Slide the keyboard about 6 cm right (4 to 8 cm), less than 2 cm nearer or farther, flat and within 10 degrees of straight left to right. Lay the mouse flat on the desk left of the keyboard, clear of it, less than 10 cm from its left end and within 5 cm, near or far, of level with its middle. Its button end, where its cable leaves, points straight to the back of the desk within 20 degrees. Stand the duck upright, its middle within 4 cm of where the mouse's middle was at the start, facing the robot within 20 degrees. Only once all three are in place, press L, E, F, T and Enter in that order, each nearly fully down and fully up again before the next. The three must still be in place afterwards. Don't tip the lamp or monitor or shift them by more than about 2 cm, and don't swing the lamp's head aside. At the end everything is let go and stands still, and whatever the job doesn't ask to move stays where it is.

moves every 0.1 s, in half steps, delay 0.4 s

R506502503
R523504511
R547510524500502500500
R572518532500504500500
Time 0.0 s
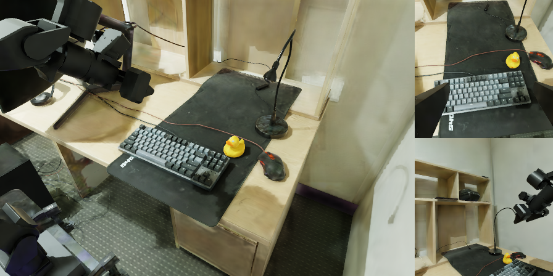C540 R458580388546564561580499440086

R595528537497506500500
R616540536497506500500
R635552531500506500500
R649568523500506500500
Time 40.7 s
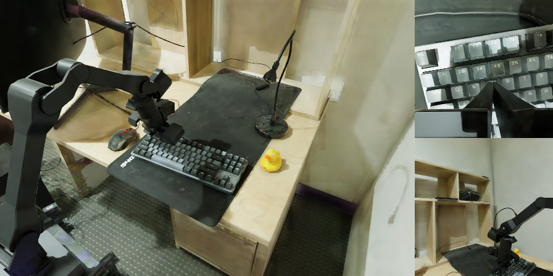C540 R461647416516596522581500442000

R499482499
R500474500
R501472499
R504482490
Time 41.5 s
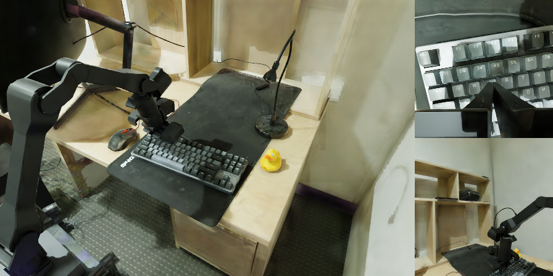C540 R461644415516596522581500442000

R510508479
R507516487
R503524497
R500528503
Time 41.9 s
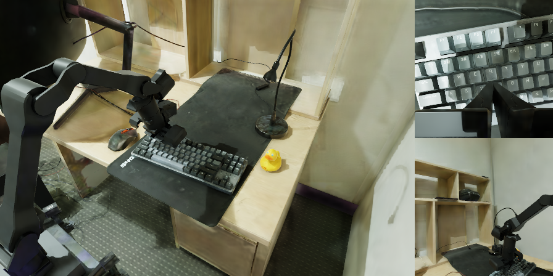C540 R463644410516596522581500441000

R500530500
R500520500
R500508500
R497496497
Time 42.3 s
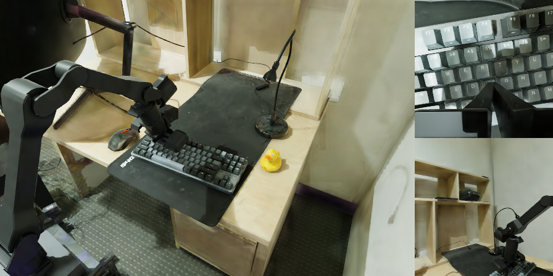C540 R464648409516596522581500442000

R499484499
R500476500
R501470499
R510478504
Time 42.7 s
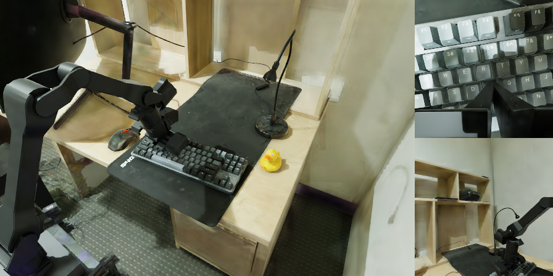C540 R464649409517596523581500442000

R521486510
R527492512
R520496511
R517502508
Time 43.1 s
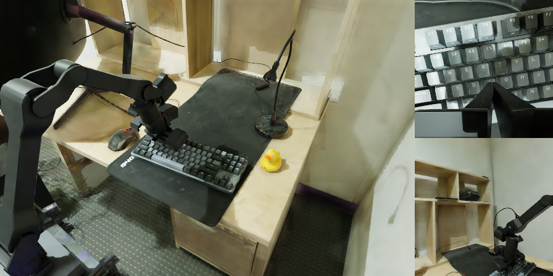C540 R465644409516596522581500441000

R510516504
R503524503
R500530500
R500530500
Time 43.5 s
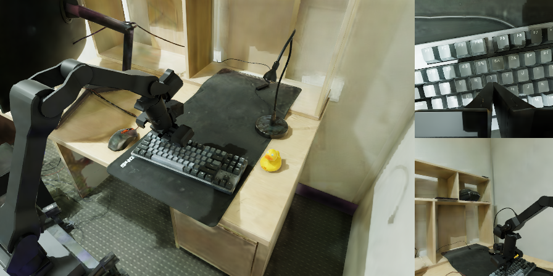C540 R469643411516596522581500441000

R500518500
R500508500
R499496499
R499482499
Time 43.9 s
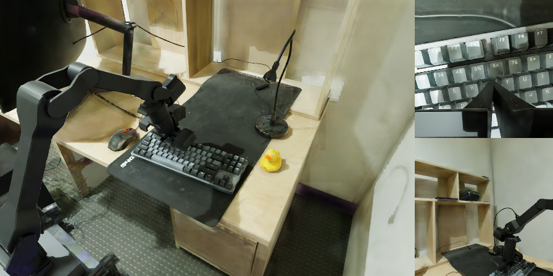C540 R469648411516596522581500441000

R499476499
R500472500
R511480494
R521492487
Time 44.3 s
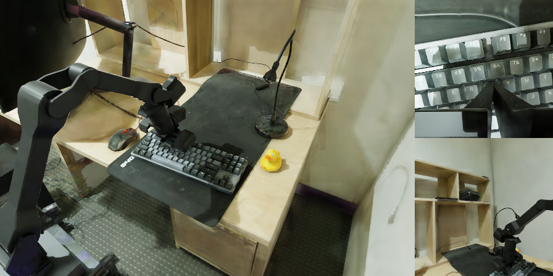C540 R469647411516596522581500441000

R525498483
R525498483
R522498483
R524498484
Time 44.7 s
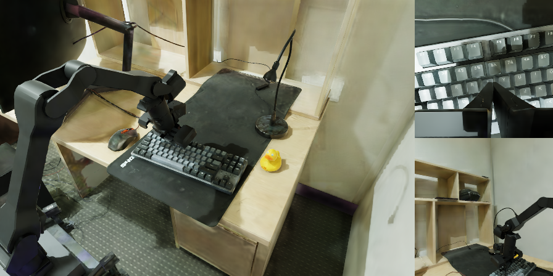C540 R472644409516596522581500441000

R525498483
R518498487
R518500487
R521500487
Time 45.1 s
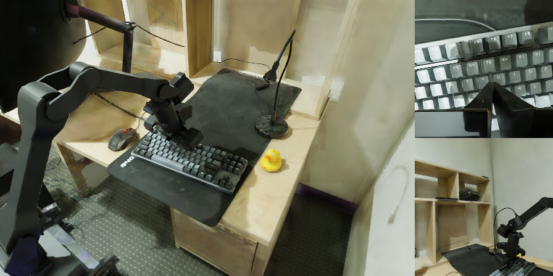C540 R477643406516596522581500441000

R525500483499500499500
R527500481
R525502483
R525502486
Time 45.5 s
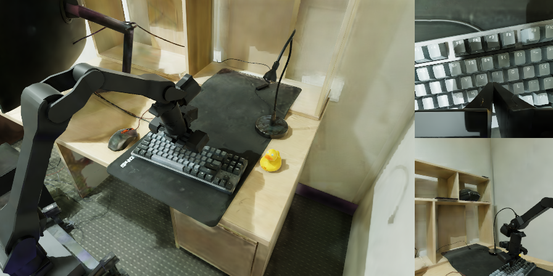C540 R480643404516596522581500441000

R525500483
R518500487
R517500489
R521500487
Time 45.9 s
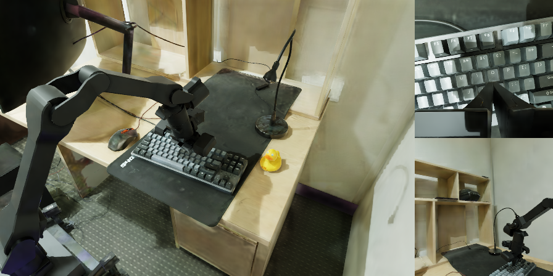C540 R485643400516596522581499441000

R525500483
R527502481
R524500484
R524500484
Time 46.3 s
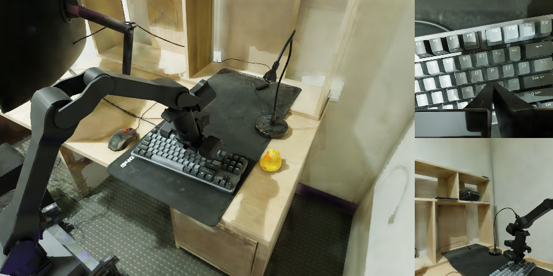C540 R489643397516596522581500441000

R524502484
R521500487
R518500487
R521500484
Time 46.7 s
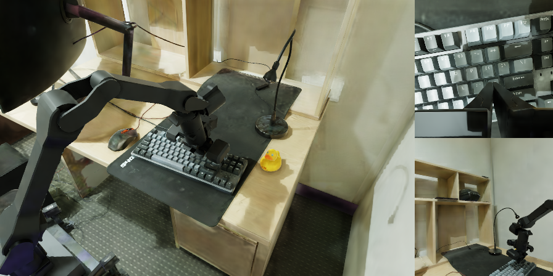C540 R494643394516596522581500441000

R521500484499500499500
R515504490
R511506494
R506516497
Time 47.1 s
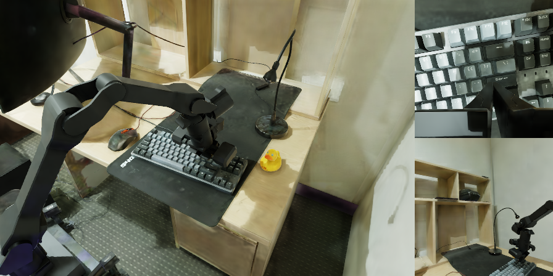C540 R498644391516596522581500441000

R504522501
R500530500
R500530500
R500520500
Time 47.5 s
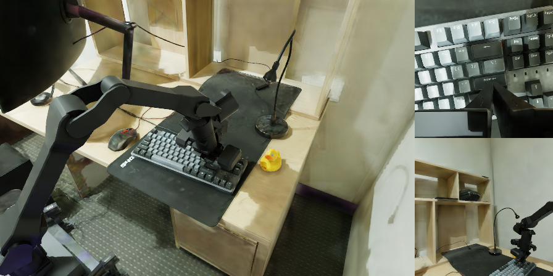C540 R501645389516596521581499441000

R499510499
R499496499
R499482499
R500474500
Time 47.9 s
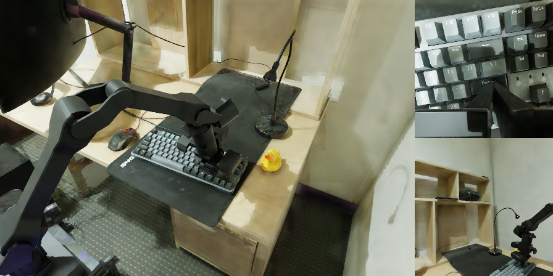C540 R501649389517596522581499441000

R500470500
R500472500
R500470500
R499470499
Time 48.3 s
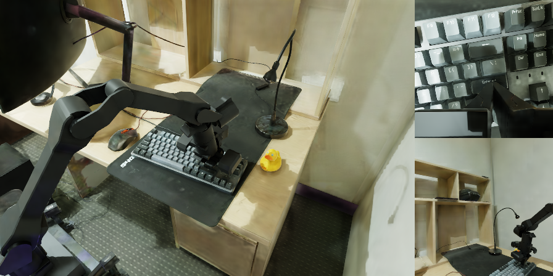C540 R500647389516596521581499441000

R500468500500500500540
R500470500500500500540
R500482500500500500540
R500494500501500499540
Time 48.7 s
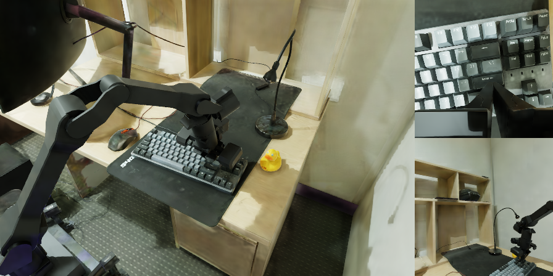C540 R500641389516596521581499441000

R500500500500500500538
R500500500500500500527
R500500500500500500505
hold
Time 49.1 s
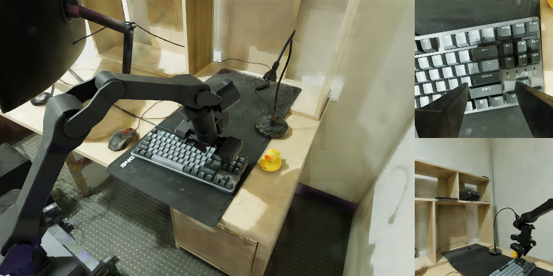C540 R501637389516596521581499441060

hold
hold
hold
hold
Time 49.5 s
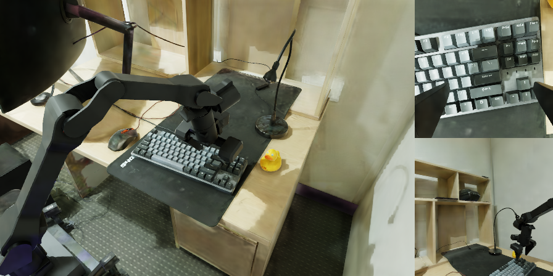C540 R500637389516596521581499441085

hold
R499492499501502499500
R491474494506504494500
R484450487513508487500
R474434480518512484500
R469424475521514481500
R462424471522514480500
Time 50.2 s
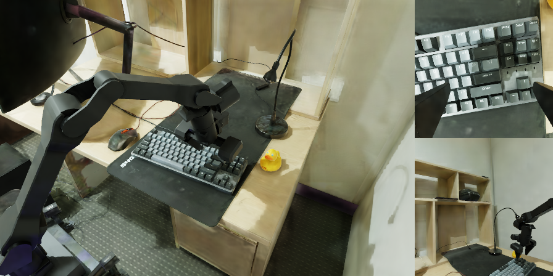C540 R500635389518596523581499441085

R457434469524512481500
R459448468522510483500
R464462473518508487500
R477478483511506491500
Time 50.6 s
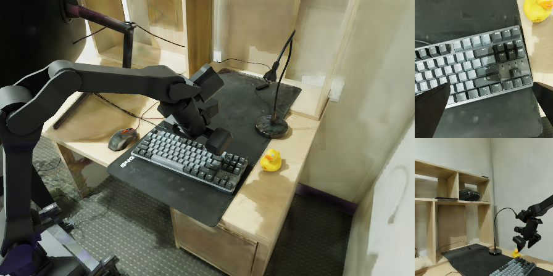C540 R494620384532589533575498434085

R491490494504502496500
R499500499
hold
hold
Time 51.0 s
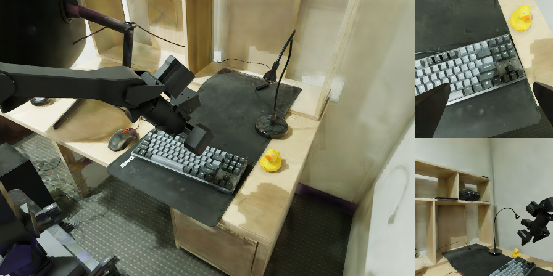C540 R487612379543580541570499429085

hold
hold
hold
hold
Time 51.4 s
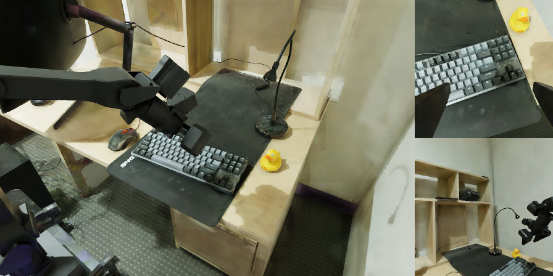C540 R487612379543580542570499429085

hold
hold
hold
hold
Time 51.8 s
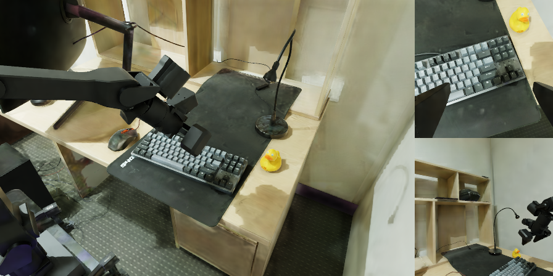C540 R487612379543580542570499429085

hold
hold
hold
hold
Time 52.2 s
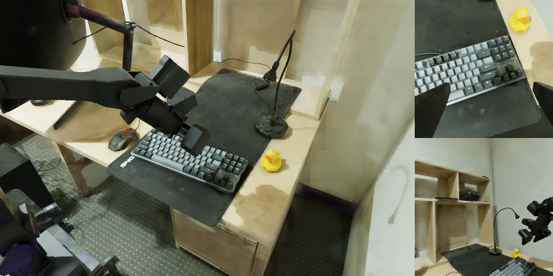C540 R487612379543580542570499429085

hold
hold
hold
hold
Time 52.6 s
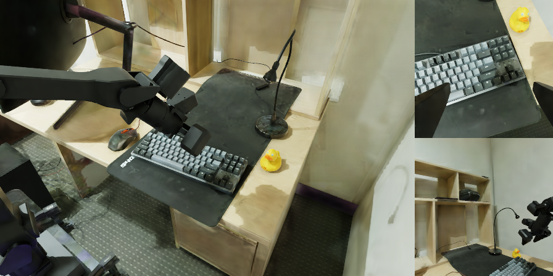C540 R487612379543580542570499429085

done
